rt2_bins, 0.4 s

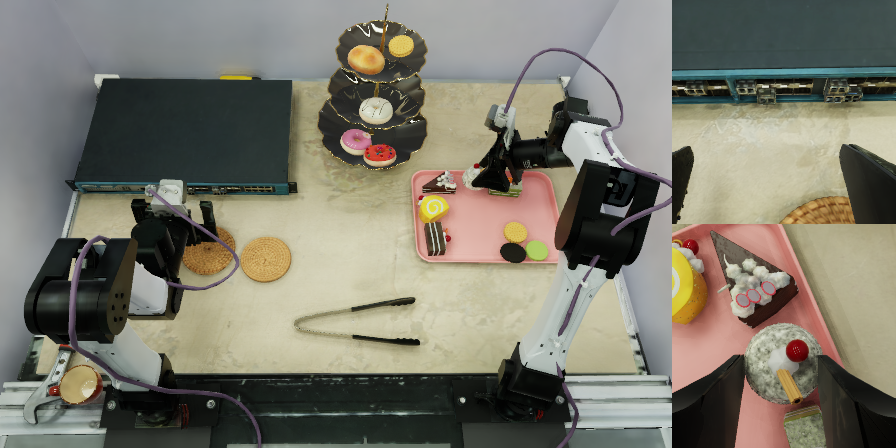R 445 -303 67, 29 77 -57, 92 -39 -6, 43. L 369 299 53, 97 -2 -23, -2 -100 -3, 88. Camera -147 16 954, 47 -2 -88, -2 -100 1

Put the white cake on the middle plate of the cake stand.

0 128 128 129 128 128 128 160 128 128 128 128 128 128 0
